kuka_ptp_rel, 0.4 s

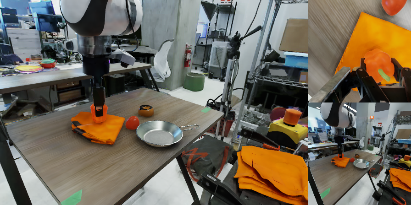R joints 13 53 -2 -78 2 131 -49, 715 145 60, -1 0 -100, -86 50 0, 45. Camera 257 421 300, 60 -70 -37, -74 -67 6

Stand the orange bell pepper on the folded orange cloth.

PTP_REL {A1 -0.08, A2 0.31, A3 0.07, A4 0.42, A5 0.10, A6 -0.10, A7 0.02}
GRIP(82.2)
